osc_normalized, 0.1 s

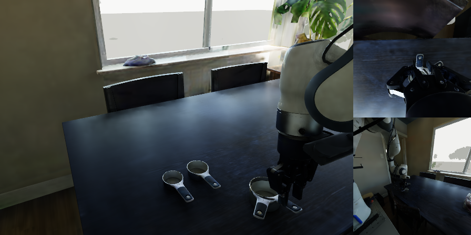R 438 82 73, -15 3 -99, 4 100 2, 43. Camera 202 507 486, 79 -42 -45, -47 -88 0

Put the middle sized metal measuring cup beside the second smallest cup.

[-0.002, -0.001, -0.008, 0.000, 0.000, 0.000, 0.03]
